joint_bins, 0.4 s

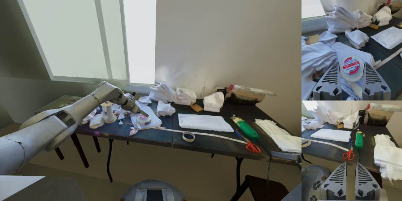R joints -118 -41 55 -100 16 -47 54, 145 -645 83, 71 5 -70, 7 -100 0, 37. L joints 33 29 44 -74 -35 57 -21, 495 90 92, 53 -41 -74, -62 -78 -1, 98. Base. Camera -239 25 592, 89 0 -46, 0 -100 0

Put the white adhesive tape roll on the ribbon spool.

128 128 128 128 128 128 128 77 142 121 113 92 117 158 159 210 128 128 128
